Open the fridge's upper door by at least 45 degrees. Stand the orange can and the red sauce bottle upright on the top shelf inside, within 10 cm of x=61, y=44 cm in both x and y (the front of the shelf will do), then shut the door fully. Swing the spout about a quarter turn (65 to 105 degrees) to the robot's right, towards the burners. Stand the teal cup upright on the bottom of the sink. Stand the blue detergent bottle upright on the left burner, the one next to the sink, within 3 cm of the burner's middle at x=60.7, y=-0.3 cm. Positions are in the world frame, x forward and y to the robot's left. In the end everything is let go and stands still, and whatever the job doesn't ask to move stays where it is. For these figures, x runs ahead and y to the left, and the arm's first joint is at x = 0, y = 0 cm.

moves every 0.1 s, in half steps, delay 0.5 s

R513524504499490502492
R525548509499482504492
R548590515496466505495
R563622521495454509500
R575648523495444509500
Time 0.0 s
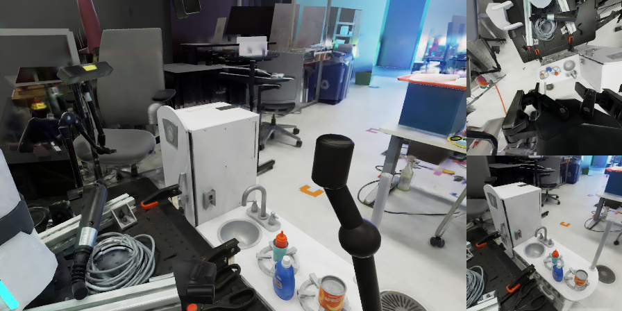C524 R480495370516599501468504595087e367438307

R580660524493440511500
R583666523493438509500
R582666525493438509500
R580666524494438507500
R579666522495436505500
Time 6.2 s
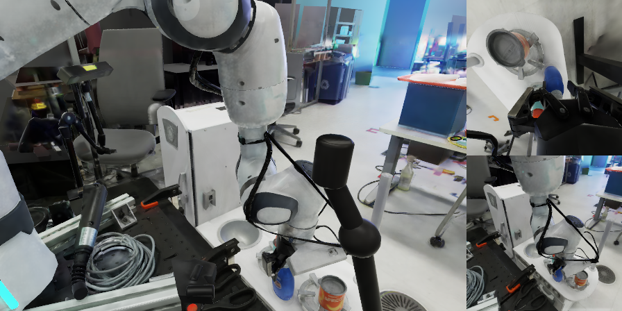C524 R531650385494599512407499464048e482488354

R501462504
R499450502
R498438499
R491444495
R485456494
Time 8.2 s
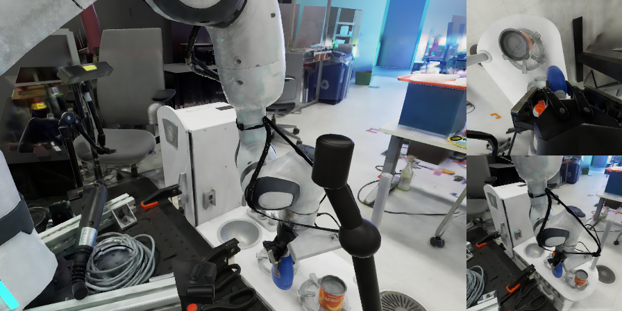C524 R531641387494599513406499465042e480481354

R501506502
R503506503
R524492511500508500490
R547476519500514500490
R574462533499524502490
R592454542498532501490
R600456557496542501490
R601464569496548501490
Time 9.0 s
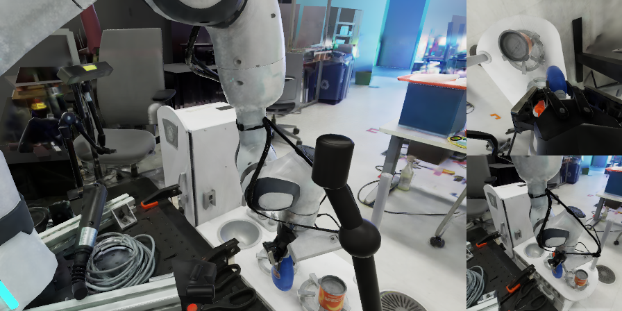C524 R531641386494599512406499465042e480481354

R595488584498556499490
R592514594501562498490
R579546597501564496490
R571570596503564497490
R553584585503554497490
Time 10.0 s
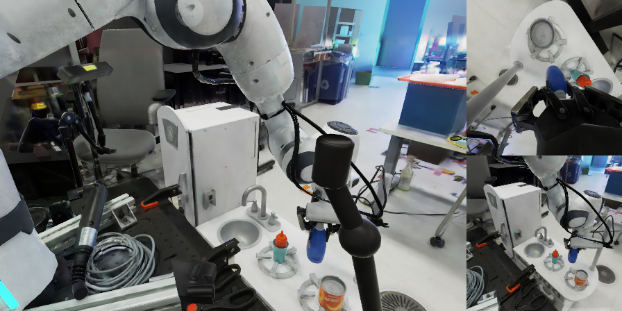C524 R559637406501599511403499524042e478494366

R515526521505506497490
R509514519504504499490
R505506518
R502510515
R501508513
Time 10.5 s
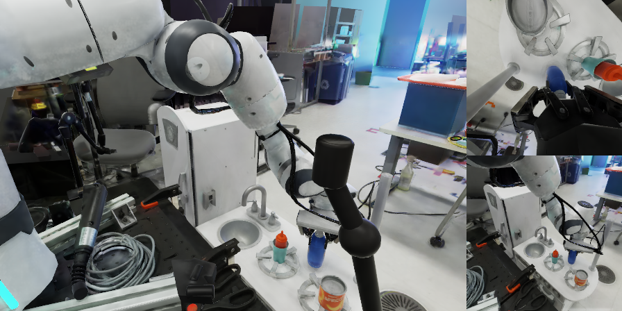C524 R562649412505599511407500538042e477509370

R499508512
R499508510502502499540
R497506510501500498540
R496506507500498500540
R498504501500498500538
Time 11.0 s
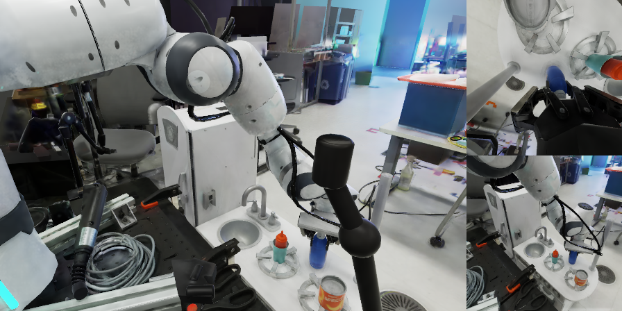C524 R564650413505599512408500539042e476513370

R501480496501498498529
R505458491501498498520
R502420486501500498511
R494388484
R486360477
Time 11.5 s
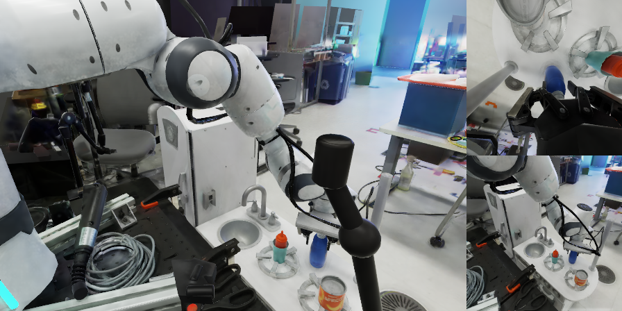C524 R563652415505599512408500540067e476513371

R474344474
R468378474
R461420475
R458458478498498506500
R462482481498498506500
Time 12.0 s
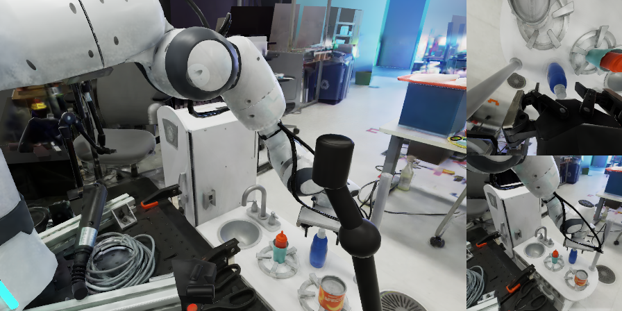C524 R566643415507599513408502540087e476507371

R468490487
R474488491
R479486494
R481490495
R483496495
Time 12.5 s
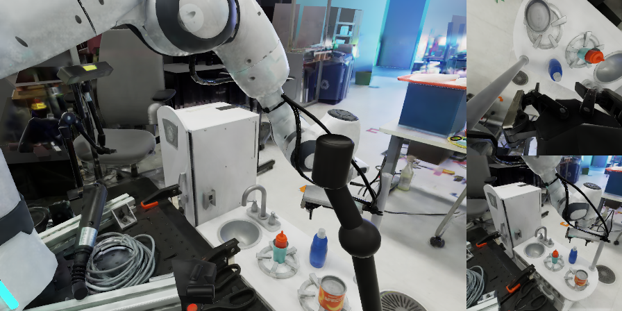C524 R566629412507599513409501541087e475493370

R489504495
R495508495
R503508497
R507506498
R508504500
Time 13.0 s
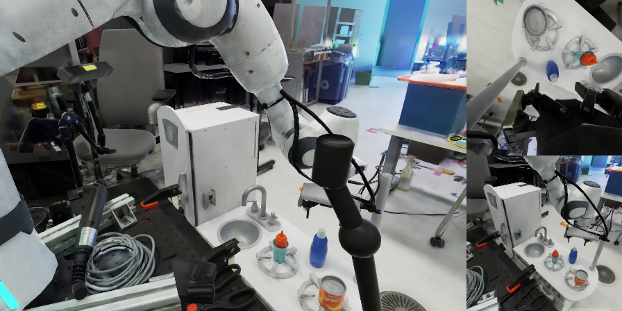C524 R563627412505599513408500540087e475490370

R508504500
R508504502
R508504502
R508504502
R505504504
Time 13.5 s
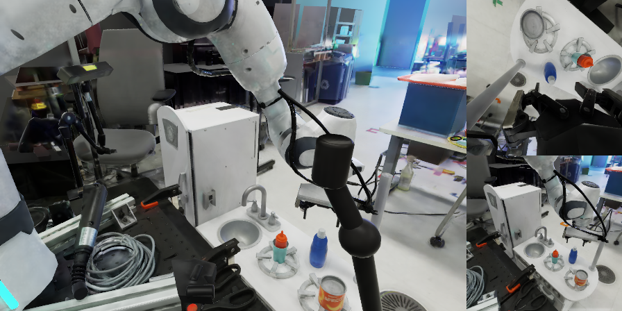C524 R561627411505599513408500540087e475488370

R505504504
R503506503
R502504501
hold
hold
hold
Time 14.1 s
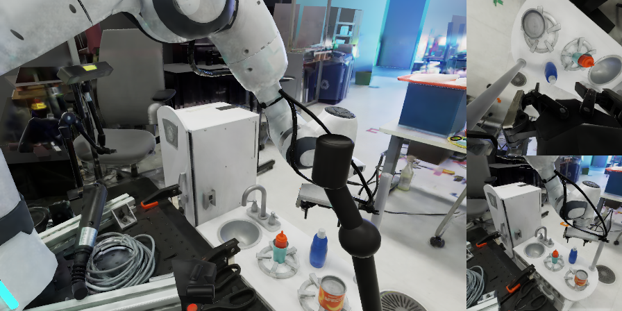C524 R562627411506599513408500540087e475489369

hold
hold
R482484512496496501483
R466468524494492500483
R435438548487484501487
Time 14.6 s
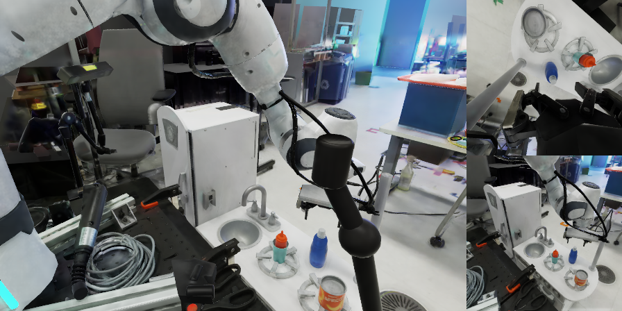C524 R563628411506599513408500540087e475489370

R407408566483480502500
R382382573479476502500
R369364570476474504500
R363356562476474504500
R363356551476474504500
R365360546476474504500
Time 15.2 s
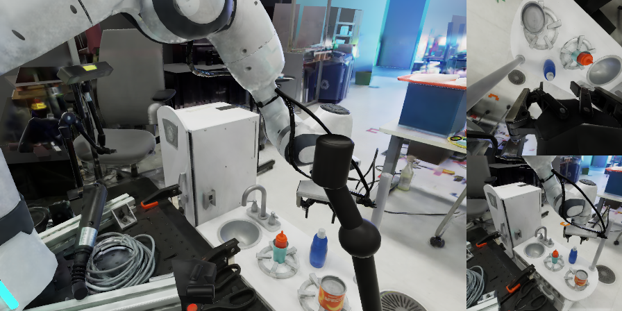C524 R559624418506599511406502533070e471485373

R367364544476474504500
R367368544478476504500
R366372548478476504500
R366376550479474502500
R365382552479474502500
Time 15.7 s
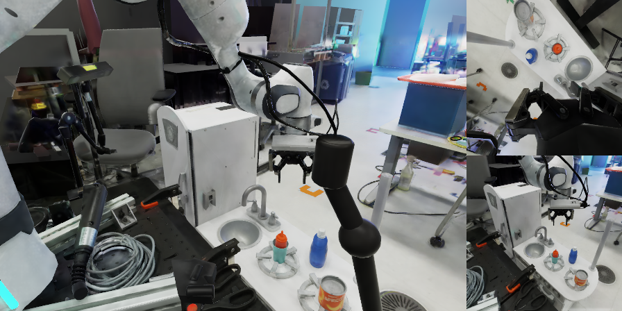C524 R538602437505600499401505513070e457469381

R362390555481474501500
R359396559481474501500
R356406564482474499500
R354412570482474499500
R351424573484472498500
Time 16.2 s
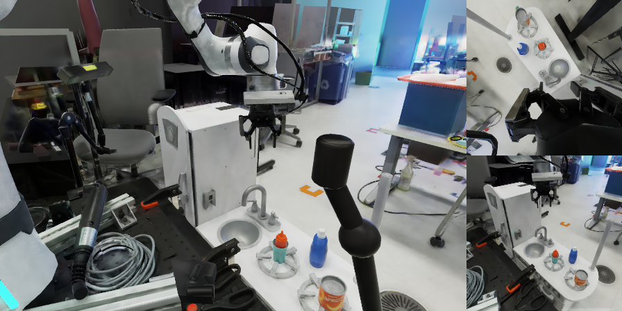C524 R516579451505599487400504494070e442456383

R351432575484472498500
R351442573482474497500
R354448572483474495500
R367462567485478496500
R381476563487480496500
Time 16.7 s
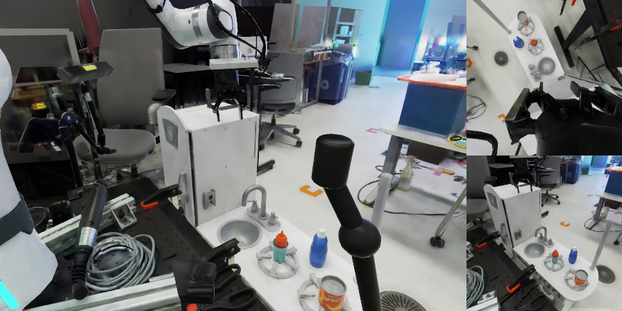C524 R489563466509597478403503475070e430451384

R393488558487482496500
R402496554487482496500
R403502552487482494500
R401508551487482494500
R414520541489486495500
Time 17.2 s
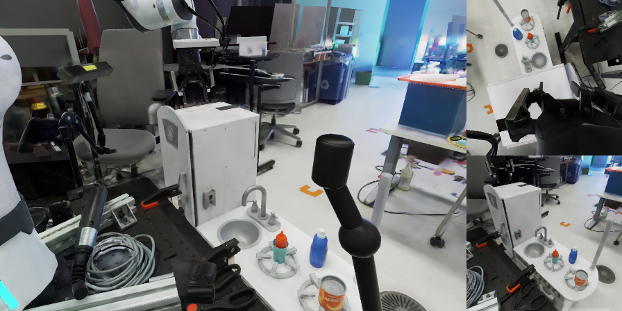C524 R462553479515595471409502458070e421452388

R429532530488488497500
R458552511492492498500
R481566495494496498500
R496566484
R503562482
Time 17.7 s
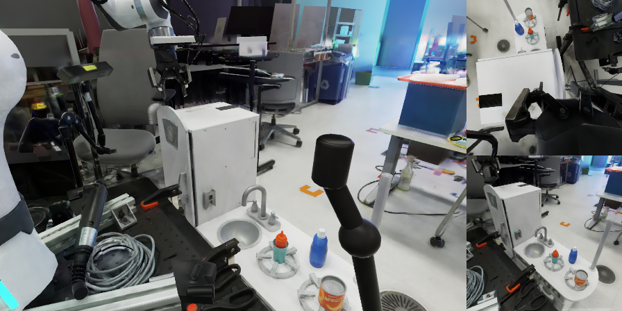C524 R444553488522592468415501447070e415458395

R500542485500498500460
R497522489500498500460
R494506492502500501460
R491502495502500501460
R489500495501500502460
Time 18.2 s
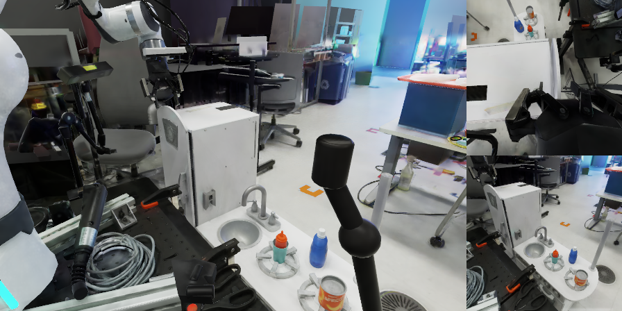C524 R441564488524590464417500445070e413464399

R489502495501500502461
R489500493501500502470
R491500493502500501479
R489500493502508501488
R486500490502516501489
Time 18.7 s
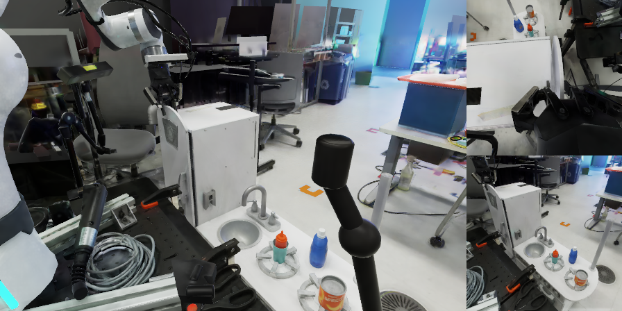C524 R442566488524590464417500444030e413465399

R472500482500532500489
R461500477499544502490
R451500474499552504490
R447500475499556504490
R444500478499558504490
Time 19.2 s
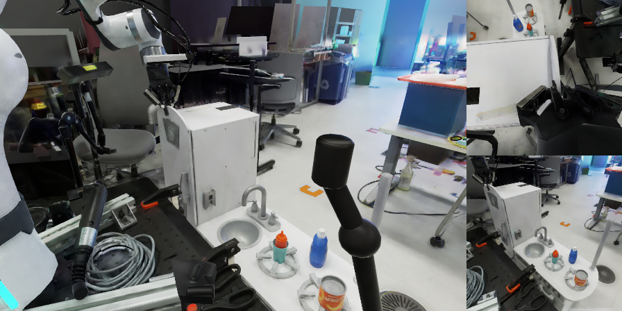C524 R440567487524590465416501446011e413464399

R441500482499558504490
R439500487497558503490
R440500492497558503490
R439500496499556504490
R440500500499556504490
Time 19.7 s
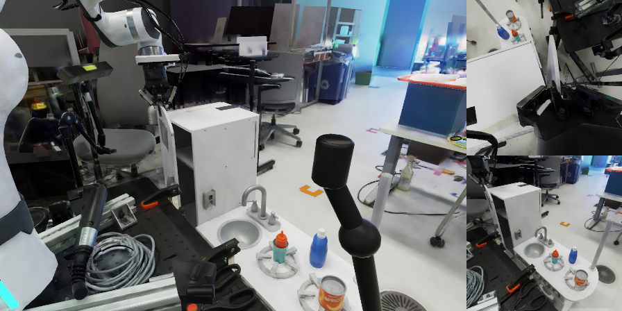C524 R434567483514591460404502472011e413463398

R439500504499556504490
R440500508499556504490
R440500513499556504490
R439500516499556504490
R455500514501540504490
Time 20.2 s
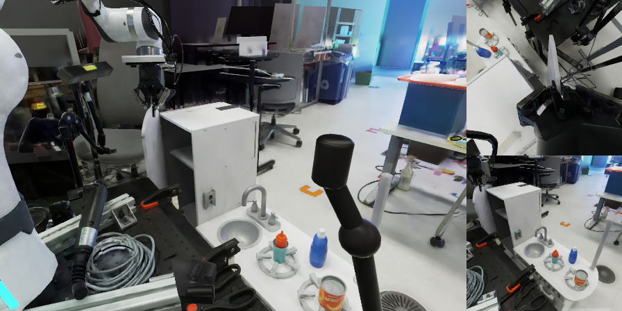C524 R425567481499591458400502506011e413463398

R470500512501524504490
R481500509501512504490
R486500506501506504490
R488500507501504504490
R490500506
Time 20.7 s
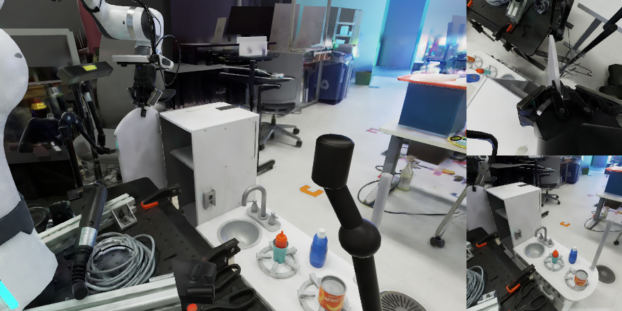C524 R416566482486591460408502538011e413462398

R490500506
R492500506
R493500504
R495500505
R495500503
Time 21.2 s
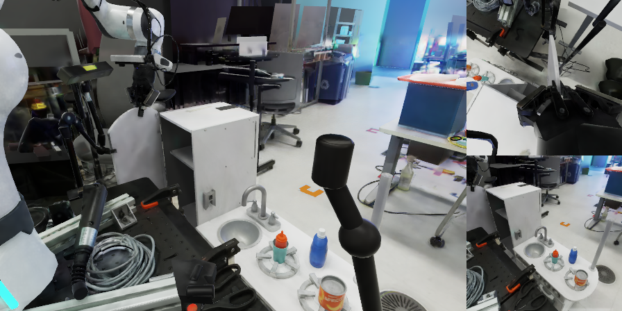C524 R414566483484591461410502543011e413462398

R495500503
R497500503
R497500503
R497500503
R497500503
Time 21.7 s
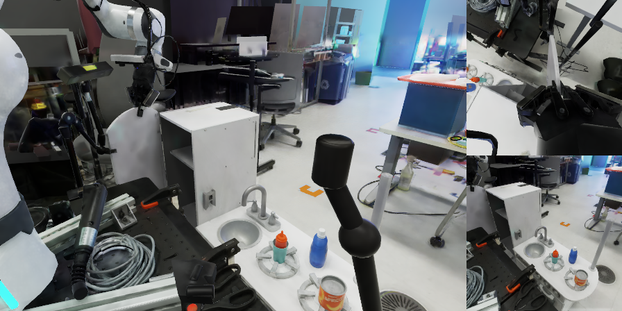C524 R414566483482591462410501544011e413462398

hold
hold
hold
hold
hold
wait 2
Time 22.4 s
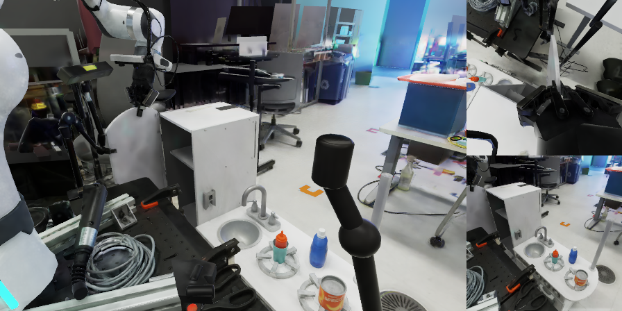C524 R413566483482591462410500543011e413462398

R502500501500502500540
R501500502500502500540
R502500501500502500540
R507502496498500499540
R511476497498500499540
R515450504498500499531
R520412510496500499522
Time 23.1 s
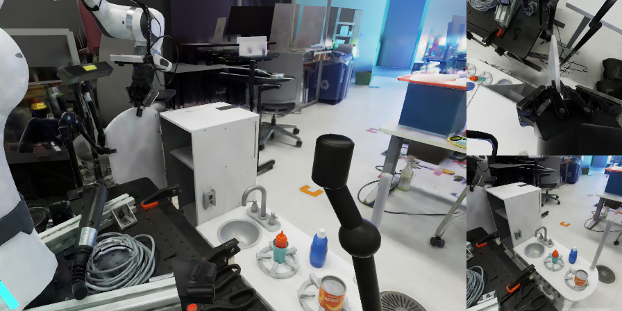C524 R413566484481591462410499543022e413463398

R523386513496500499514
R526394503499502498505
R526414495
R536444468505502495500
R546464446510502494500
